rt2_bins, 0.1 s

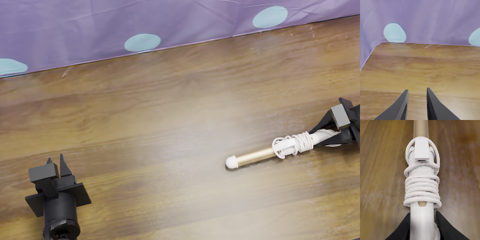R 399 -302 23, -2 76 -65, 100 2 0, 28. L 455 245 124, 94 0 -34, 0 -100 0, 21. Camera 174 71 966, 34 -9 -94, -25 -97 0

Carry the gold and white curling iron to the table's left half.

0 128 127 129 128 129 129 255 128 128 128 128 128 128 255
